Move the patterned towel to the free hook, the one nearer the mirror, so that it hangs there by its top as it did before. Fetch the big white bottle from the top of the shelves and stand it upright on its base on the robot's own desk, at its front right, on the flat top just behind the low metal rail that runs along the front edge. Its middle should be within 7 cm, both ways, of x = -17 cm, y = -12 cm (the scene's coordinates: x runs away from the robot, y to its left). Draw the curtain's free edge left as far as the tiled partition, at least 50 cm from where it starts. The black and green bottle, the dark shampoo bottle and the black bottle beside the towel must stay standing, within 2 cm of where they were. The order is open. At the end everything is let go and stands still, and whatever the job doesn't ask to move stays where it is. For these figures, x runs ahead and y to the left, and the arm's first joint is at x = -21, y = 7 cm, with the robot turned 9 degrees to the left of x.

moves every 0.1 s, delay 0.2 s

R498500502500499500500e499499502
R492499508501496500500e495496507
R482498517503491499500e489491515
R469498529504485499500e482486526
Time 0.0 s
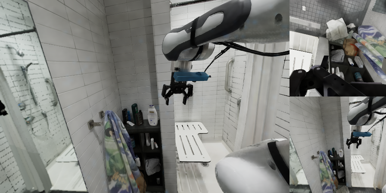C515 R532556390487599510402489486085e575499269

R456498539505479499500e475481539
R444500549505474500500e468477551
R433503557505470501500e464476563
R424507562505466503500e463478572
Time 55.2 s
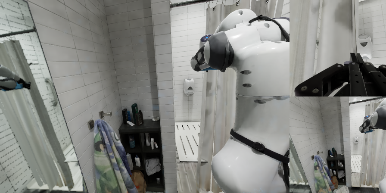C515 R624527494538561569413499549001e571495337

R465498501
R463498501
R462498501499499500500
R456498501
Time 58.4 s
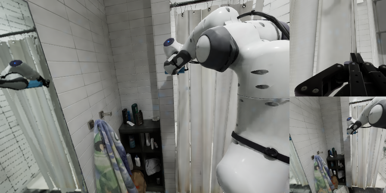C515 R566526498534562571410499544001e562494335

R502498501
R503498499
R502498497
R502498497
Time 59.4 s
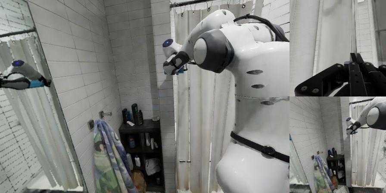C515 R566527500535561571411499545001e561495337

R500498497
R500498497
R500498497
R500498497
R500498498500499500525
R499498499500499500525
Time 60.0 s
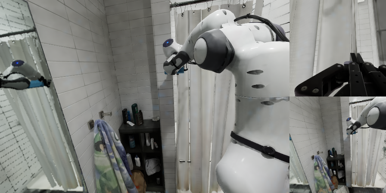C515 R567527499535561571411499545001e562495336

R499498500500499500524
R498503501499499500510
R498507502
R498509502
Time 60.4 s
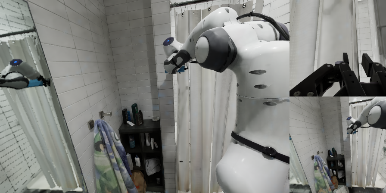C515 R567524498535561571410499544026e562494335

R498508503
R498505503
R498503503
R498501504
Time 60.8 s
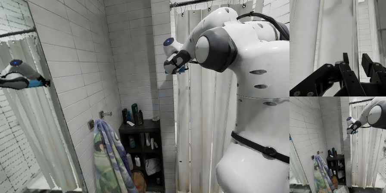C515 R567526498535561571410500544025e562494335

R499501503
R494494492
R490488482
R487484475
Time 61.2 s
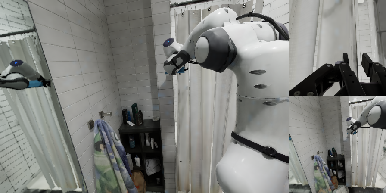C515 R567526498535562571410500544025e562494335

R491486475
R493487472
R495490472
R496492473
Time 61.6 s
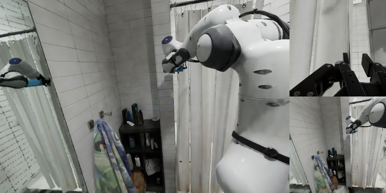C515 R563523496533562571410499543025e562494333

R496493475
R497494477
R498494478
R499495479
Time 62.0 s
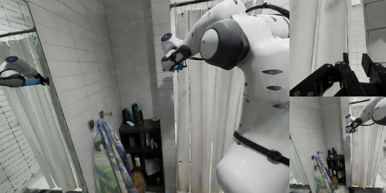C515 R560521491532563571409499542025e563492329

R499494480501502499500
R499494480501503499500
R500495483501503499500
R501497485501503499500
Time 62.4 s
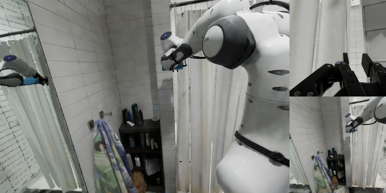C515 R559519488532563571409499542025e563492327

R502498487
R503498488
R503498489
R503497489
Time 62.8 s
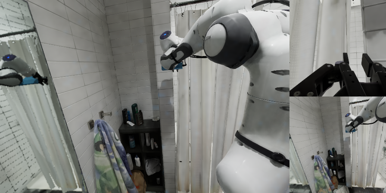C515 R559519487533563571409499542025e563491326

R502498490
R501499492
R501499495
R502500499
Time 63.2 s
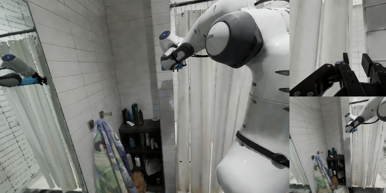C515 R559519485534562571410500544025e564491324

R502501502
R501501503
R500500503
R499500503
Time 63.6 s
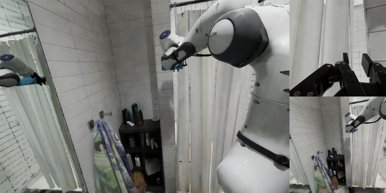C515 R560519484535562570410500545025e564491323

R499500503
R499500503
R499500503
R499500503
R499500503
R499500503
R499500503
R499499503
R499499503
R500499503
R500498503
R500498502
R501498502
R501499501
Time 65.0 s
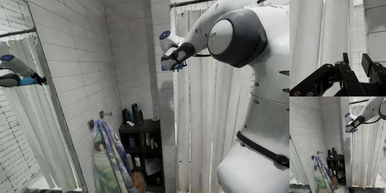C515 R559519484535562571410500544025e564491323

hold
hold
hold
hold
